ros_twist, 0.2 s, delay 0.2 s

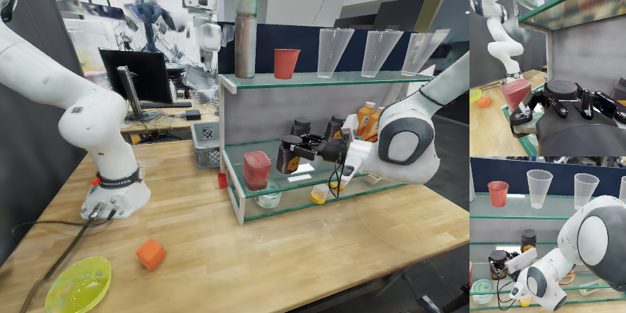R 645 242 249, 78 62 -9, 62 -78 -3, 67. Camera 180 577 537, 80 -25 -55, -28 -96 3

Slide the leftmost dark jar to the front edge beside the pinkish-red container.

twist: {linear: {x: -0.035, y: 0.100, z: -0.034}, angular: {x: 0.02, y: -0.01, z: 0.06}}
gripper: {position: 0.027}
